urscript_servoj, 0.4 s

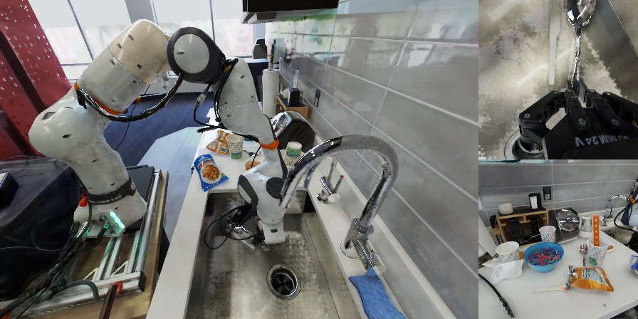R joints 6 53 -14 -119 64 155 -17, 455 -82 19, -6 22 -97, 76 64 10, 19. Camera 301 -528 715, 15 82 -55, 98 -21 -4
servoj([0.1016, 0.9337, -0.2372, -2.0728, 1.1206, 2.6969, -0.2991])
rq_move(200)

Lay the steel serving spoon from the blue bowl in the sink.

servoj([0.0983, 0.9286, -0.2380, -2.0648, 1.1208, 2.6966, -0.3017])
rq_move(255)
